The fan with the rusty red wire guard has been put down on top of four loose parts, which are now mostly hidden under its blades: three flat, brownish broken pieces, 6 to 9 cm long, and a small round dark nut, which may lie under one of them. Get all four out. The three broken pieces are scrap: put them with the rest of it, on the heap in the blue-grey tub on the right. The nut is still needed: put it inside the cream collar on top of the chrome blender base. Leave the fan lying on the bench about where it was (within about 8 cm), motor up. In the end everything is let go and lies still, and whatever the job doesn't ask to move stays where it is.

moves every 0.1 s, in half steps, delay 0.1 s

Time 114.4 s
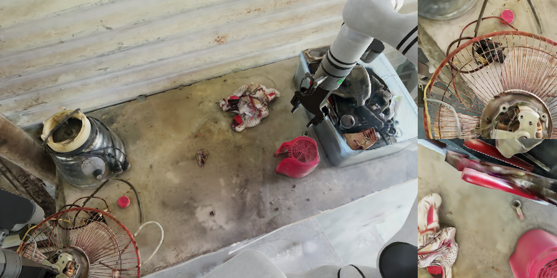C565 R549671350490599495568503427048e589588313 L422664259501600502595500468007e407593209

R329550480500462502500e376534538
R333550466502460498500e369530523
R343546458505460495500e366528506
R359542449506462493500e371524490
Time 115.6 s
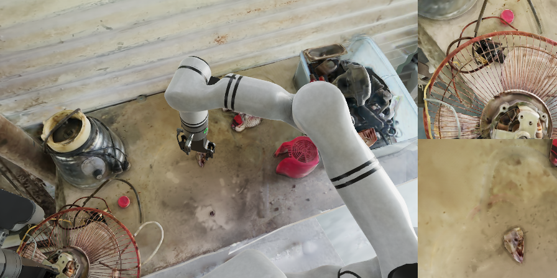C565 R492690334500600502596500472048e539600313 L422664259501600502595500468007e407593209

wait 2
R502526513
R505552527502500498500
R510568531505502497500
R507568526
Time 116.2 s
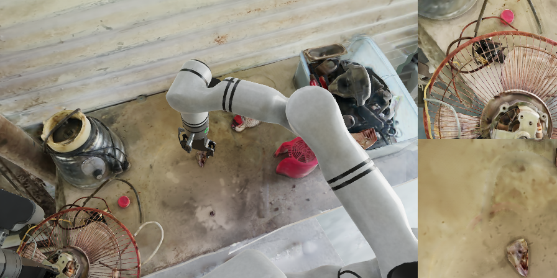C565 R492698338501600504596500471048e538604313 L422664259501600502595500468007e407593209

R503542515
R502532509
R500536508502500500500
R505538505
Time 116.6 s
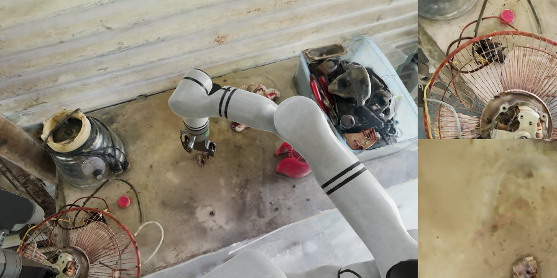C565 R492706341501600505596501471048e536610312 L422664259501600502595500468007e407593209

R504532501e498534498
R500522498e496528497
R504516499
R502510500
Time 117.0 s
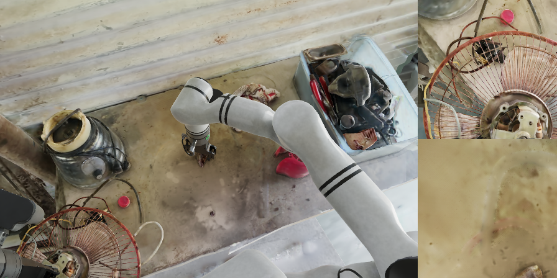C565 R493711341501600505596500471048e536614312 L422664259501600502595500468007e407593209

R500510500
R500506500500500500460
R502504500500500500460
R502502502500500500466
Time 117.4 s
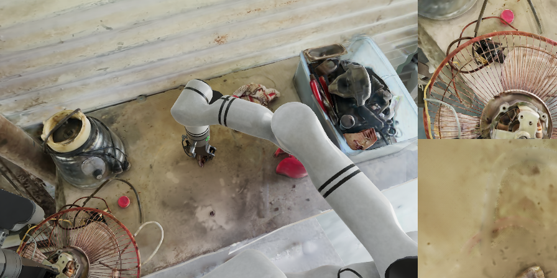C565 R493712341501600505596501471028e536615312 L422664259501600502595500468007e407593209

R502502500500500498474
R502500500500502498474
R502500500500500500474
R502482500
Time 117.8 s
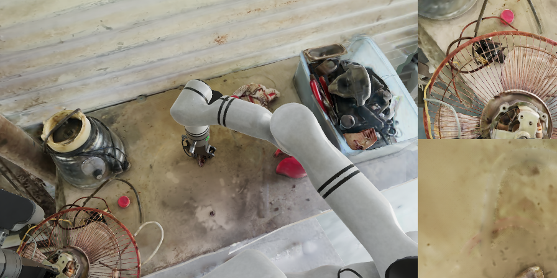C565 R493712341501600505596500471028e536614312 L422664259501600502595500468007e407593209

R504464501
R513436498
R524418493
R548410493498500502490
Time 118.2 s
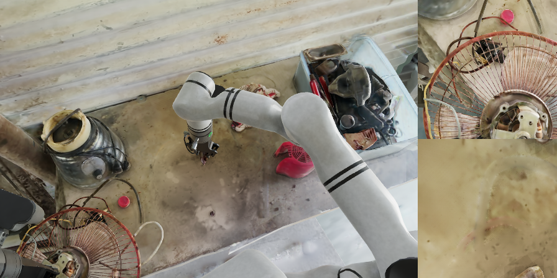C565 R496701340502600505596500471028e543607315 L422664259501600502595500468007e407593209

R565412493
R577414493498502502490
R575416491
R577416491498502502490
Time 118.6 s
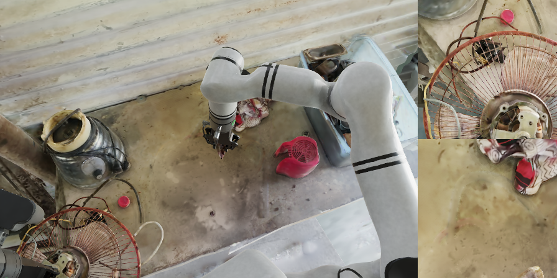C565 R511684338501600503596500471028e558594318 L422664259501600502595500468007e407593209

R578416489
R576418489498502502490
R574420488496500501490
R544452495
